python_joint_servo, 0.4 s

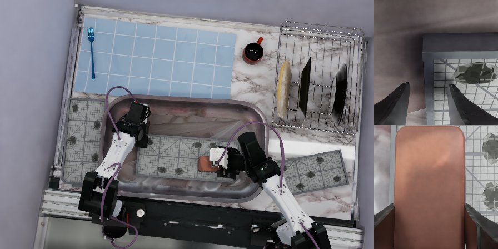R joints 33 84 55 -30 -45 -47, 213 -41 119, -9 79 -60, 100 7 -5, 50. L joints -10 96 57 -45 1 -12, 259 256 27, 9 -1 -100, 5 -100 2, 33. Camera 148 55 1505, 14 2 -99, 13 -99 0
right.servo_j([0.579, 1.458, 0.955, -0.531, -0.778, -0.825])
right.gripper.move(0.050)
left.servo_j([-0.181, 1.676, 0.997, -0.793, 0.011, -0.212])
left.gripper.move(0.033)

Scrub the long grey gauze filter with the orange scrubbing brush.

right.servo_j([0.594, 1.493, 0.767, -0.227, -0.766, -0.785])
right.gripper.move(0.010)
left.servo_j([-0.186, 1.682, 0.958, -0.762, 0.007, -0.219])
left.gripper.move(0.034)
